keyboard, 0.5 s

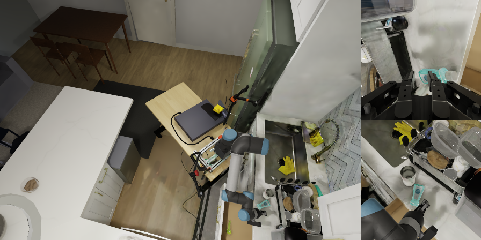R 641 1635 211, 73 66 17, -68 69 24, 25. Camera 1732, 0 84 55, 100 0 0

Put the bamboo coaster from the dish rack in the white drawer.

> d63 r49 w18 i3 q1 l14
